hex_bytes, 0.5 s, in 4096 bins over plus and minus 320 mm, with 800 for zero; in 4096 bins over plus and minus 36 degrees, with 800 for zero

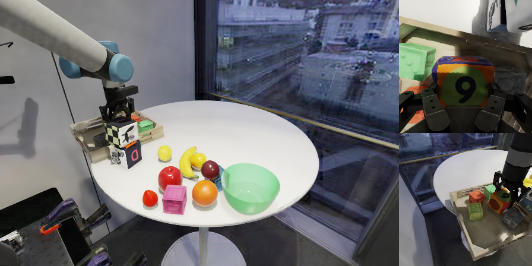R -316 368 751, -1 100 -1, -58 -1 -81, 62. Camera 452, 0 48 88, 100 0 0

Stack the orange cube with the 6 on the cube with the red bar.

80080074D800800800BD3
